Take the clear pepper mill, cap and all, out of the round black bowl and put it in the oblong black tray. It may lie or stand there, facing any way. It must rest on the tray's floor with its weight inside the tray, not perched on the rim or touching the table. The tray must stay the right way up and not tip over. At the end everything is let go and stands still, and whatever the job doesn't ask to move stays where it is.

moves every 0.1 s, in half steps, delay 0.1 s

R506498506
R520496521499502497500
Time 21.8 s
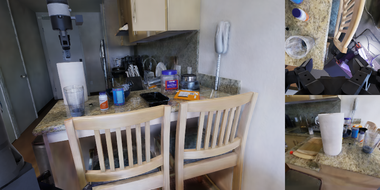C516 R422503418500600503540503409085

R542492546498504492500
R568492581496506488500
R594492619494510483500
R614500660496512476500
R627512697498514473500
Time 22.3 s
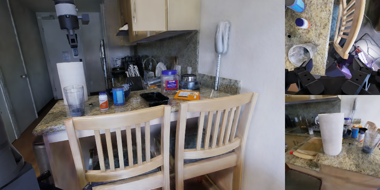C516 R429501427505600502538500408085

R631530733500516469500
R599530688500512477500
R593550710502514473500
R583570732503516472500
R561562686504512477500
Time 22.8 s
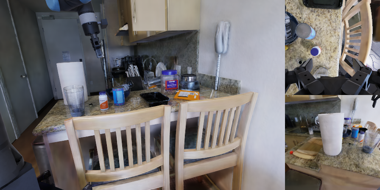C516 R447504456519598500531494405085

R554584712505514475500
R542604726508514475500
R528588682508512479500
R518606695509512477500
R505620697512514477500
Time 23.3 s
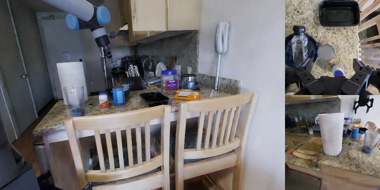C516 R455516488531595502523494403085

R494632700513514478500
R485634689513512478500
R479622660513510482500
R478598618510508487500
R482568576505506491500
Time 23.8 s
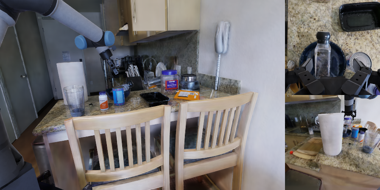C516 R455533516542591506517498401085

R489542542503504495500
R494524522
R497514510
R497510505
R496508502
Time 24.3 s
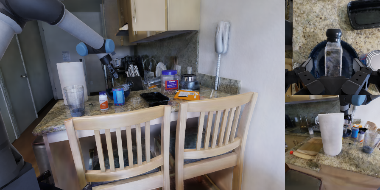C516 R454539523545589507515500401085

R497506501
R498504499
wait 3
R503512499
R504524498
R507536497
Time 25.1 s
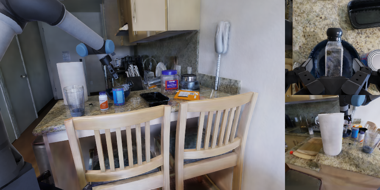C516 R453540523545589507514500401085

R507538497
R508542495
R510546495
R510548495499502502500
R510544495
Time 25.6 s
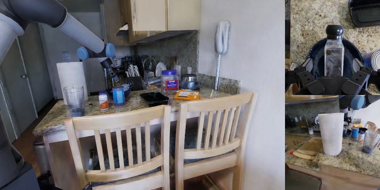C516 R454545523545589507515500401085

R512546496
R512546496
R512546496
R512544496
R512542496
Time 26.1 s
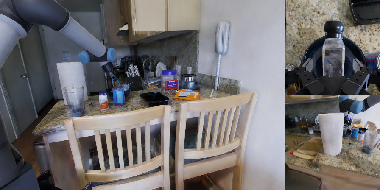C516 R455551523545589506514500401085

R512538496
R512534496
R511532497499502502500
R511530497
R509528496
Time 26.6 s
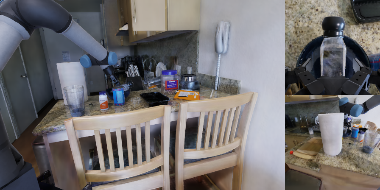C516 R456557523545589506514500401085

R509524496
R508520498
R508518498
R508518498
R509516496
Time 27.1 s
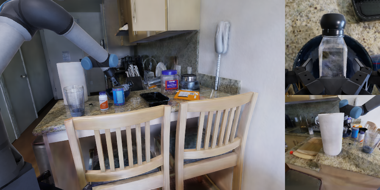C516 R457560523545589506513500401085

R509514496
R509514496
R508514498
R508512498
R508512498
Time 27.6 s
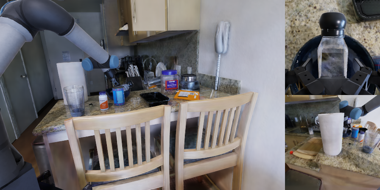C516 R458562523545589506513500401085

R508510498
R508510498
R507510500
R507510500
R507510500
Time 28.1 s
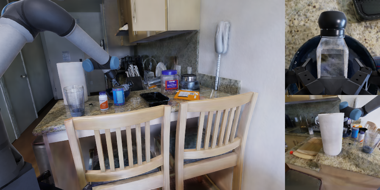C516 R459563523544589506513500401085

R507508500
R507508500
R507506500
R505504499
R505502499
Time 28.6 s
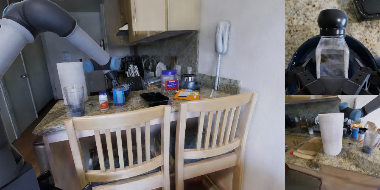C516 R459564523544589506513500401085

R505502499
R504502498
hold
hold
hold
hold
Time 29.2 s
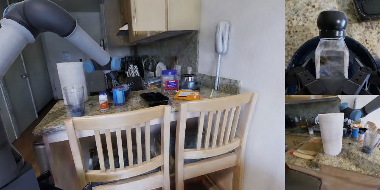C516 R460565523544589506513500401085

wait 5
R499498502501500498460
R499498502501500498460
R499498502501500498460
hold
R499500502500500500460
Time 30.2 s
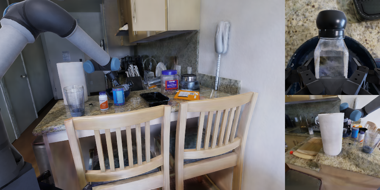C516 R460565523545589506513500401070

R499500502500500500460
R500500500500500500460
R500500500500500500460
R500500500500500500460
hold
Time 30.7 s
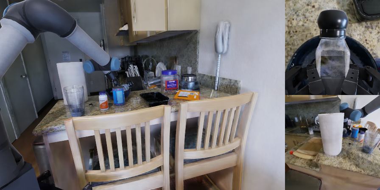C516 R460565523545589506513500401052

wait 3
R500484500
R500468500
R501434498501506503490
R503402499502512504490
R512372496505524508490
R521352489508536510490
R536350479511544513490
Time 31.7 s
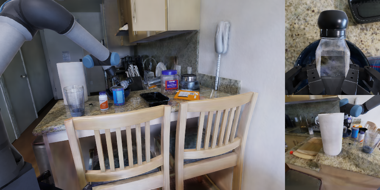C516 R460556522543590504508500400052

R547354472512550514490
R540388475512540512490
R532420482509528508490
R521448489507516504490
R513468494503508502490
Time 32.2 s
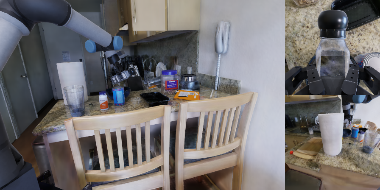C516 R465540519538593499488504401052

R508478498
R507482500
R506484501
R504488500
R502494501
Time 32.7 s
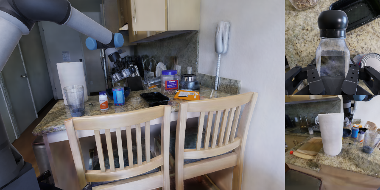C516 R466537519537593499485505401052

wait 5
R498504499
R498504499
R498504499
R498504499
hold
hold
R508508495502506501490
R530518485506518506490
R565536469511538513490
R604554448515562521490
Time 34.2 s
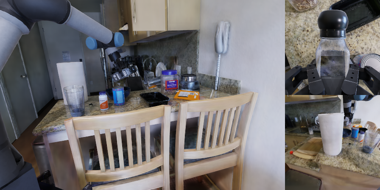C516 R467536518537593499483506402052

R639574427520584528490
R666586406523602535490
R681592392526616539490
R686592381526624542490
R681586378525624540490
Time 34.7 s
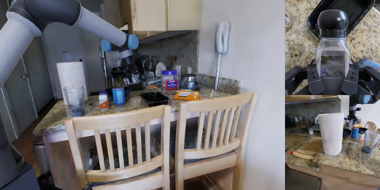C516 R484546509524597497448510415052

R664576382521616538490
R638562394518600532490
R605546418512576523490
R570530446507552516490
R542518469504530509490
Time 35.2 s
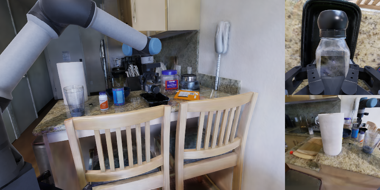C516 R509558491503600500407503463052

R524510484501516505490
R514506492502508504490
R509502496
R505502499
R505500499
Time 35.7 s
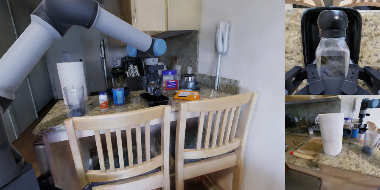C516 R512559488500600501404500471052

hold
hold
hold
hold
hold
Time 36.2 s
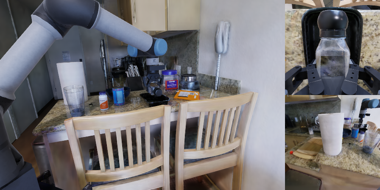C516 R513559488499600502404500472052

hold
R499508502
R499516502
R499524502
R499530502
R497534501
R497536501
R496538500
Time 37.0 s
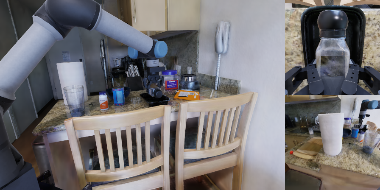C516 R514562488499600502404500472052

R495536501
R495534501
R495532501498500499490
R495530501
R496528500
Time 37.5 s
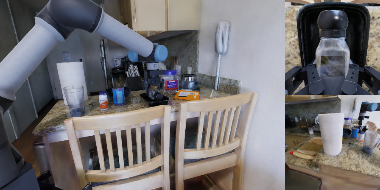C516 R514567488499600502404500472052

R496526500
R496524500
R496522500
R495520501
R495518501
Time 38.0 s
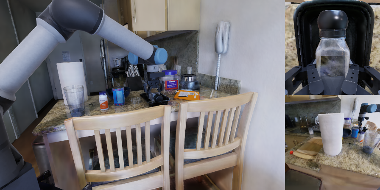C516 R514569488500600502404500473052

R493516500
R493516500
R494514499
R496514500
R496514500
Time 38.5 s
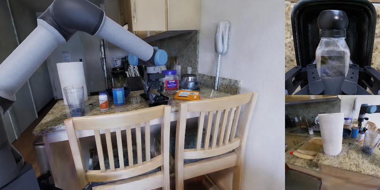C516 R514571488500600502404500473052

R496514500
R496514500
R496514500
R494514499
R494514499
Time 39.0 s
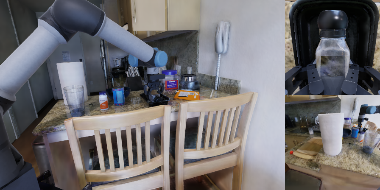C516 R514573488500600502404500473052

R494514499
R496512500
R496510500
R496508500
R496506500
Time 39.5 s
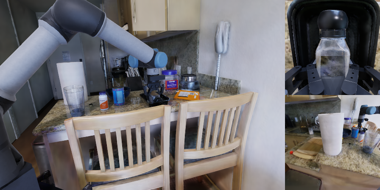C516 R514574488500600502404500473052

R496506500
R496506500
R496506500
R496506500
R496504500
R496504500
R496504500499500502521
R496504500499500502521
R496504500499500502521
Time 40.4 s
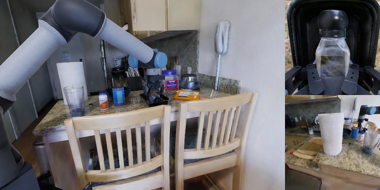C516 R514574488500600502404501473052

R496504500499500502521
R496504500500500500521
R497502501500500500508
hold
hold
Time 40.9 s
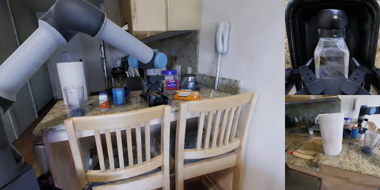C516 R513575488500600502404500473073

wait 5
R500480500
R500460500
R500420500500500500512
R502382501500500500512
R503354502501500498512
R503336502501500498512
R503366502501500498506
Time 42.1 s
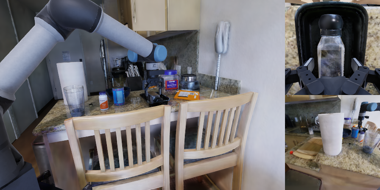C516 R513564488499600501404500473082

R503402502
R503438502
R503462502
R503474502
R502482501
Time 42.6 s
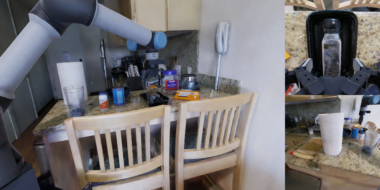C516 R513551488499600501404500473085

R502490501
hold
hold
R500504500
R500506500
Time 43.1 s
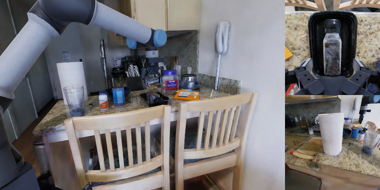C516 R513549488500600502404500473085

R500506500
R500506500
R498506499
R498506499
R498506499
R498506499
R498506499
R498504499
R498504499
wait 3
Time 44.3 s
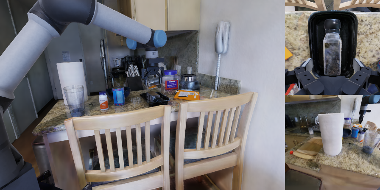C516 R513550488500600502404500473085

hold
hold
hold
hold
hold
